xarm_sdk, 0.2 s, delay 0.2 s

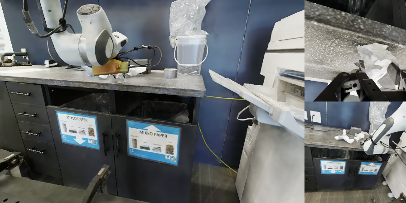R 704 88 35, 72 9 -68, -22 97 -11, 43. Camera 6 -239 150, 93 21 -31, 23 -97 1
arm.set_servo_cartesian([704.4, 88.4, 34.7, -170.9, 46.1, -160.4])
arm.set_gripper_position(409)

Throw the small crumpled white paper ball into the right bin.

arm.set_servo_cartesian([703.2, 87.5, 69.4, -171.2, 45.4, -160.7])
arm.set_gripper_position(24)
